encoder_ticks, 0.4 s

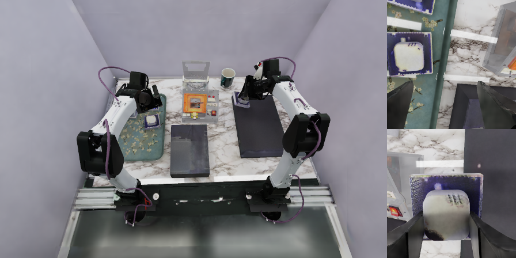R joints 2 109 95 -39 -16 12, 472 -232 165, 57 29 -77, 4 -94 -33, 51. L joints -7 95 79 -37 2 -24, 410 240 161, 59 -9 -80, 21 -94 26, 76. Camera -111 45 851, 49 -1 -87, -1 -100 0
2068,3286,3133,1608,1867,2181,51,1969,3123,2944,1632,2076,1771,76

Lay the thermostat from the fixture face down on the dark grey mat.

2061,3367,3093,1697,2048,2048,32,1968,3171,2848,1724,1931,1859,76
